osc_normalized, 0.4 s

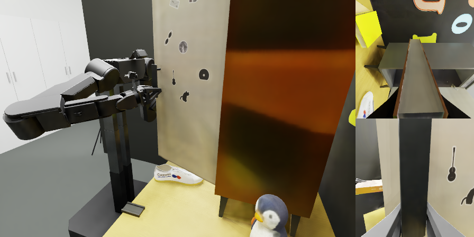R 406 -208 482, 65 73 22, 75 -66 0, 29. L 420 370 373, 93 -36 0, 0 1 100, 39. Base. Camera 771 -955 653, -32 88 -34, 94 34 0

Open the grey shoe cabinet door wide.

[-0.077, -0.355, -0.001, -0.036, 0.006, 0.199, 1.00, 0.000, 0.000, 0.000, 0.000, 0.000, 0.000, 1.00, 0.000, 0.000, 0.001]
